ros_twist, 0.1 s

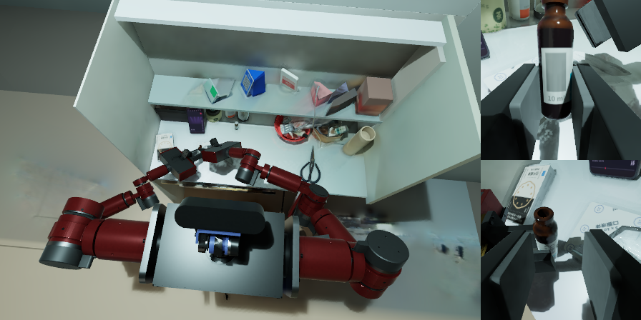R 418 135 109, 27 72 -63, 59 -65 -49, 29. L 407 178 75, 63 -67 -39, -65 -73 21, 17. Camera -30 -34 1184, 36 2 -93, 9 -100 2

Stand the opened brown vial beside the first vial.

right_twist: {linear: {x: 0.019, y: 0.039, z: 0.028}, angular: {x: 0.11, y: 0.29, z: -0.08}}
right_gripper: {position: 0.030}
left_twist: {linear: {x: 0.000, y: 0.000, z: 0.000}, angular: {x: 0.00, y: 0.00, z: 0.00}}
left_gripper: {position: 0.013}
